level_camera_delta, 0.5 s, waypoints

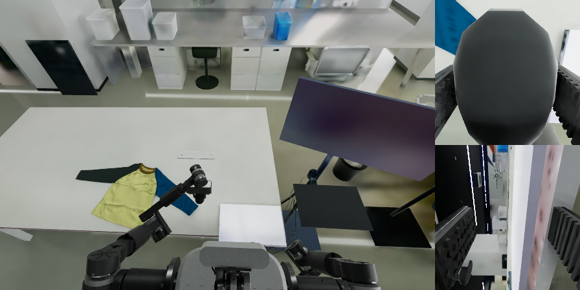R 181 1298 330, 5 1 100, 1 100 -2, 51. L -120 1151 572, 0 100 0, 100 0 -4, 60. Camera 1336, -1 77 64, 100 1 0

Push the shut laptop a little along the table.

R500499526500500501501 L503500500500501500495
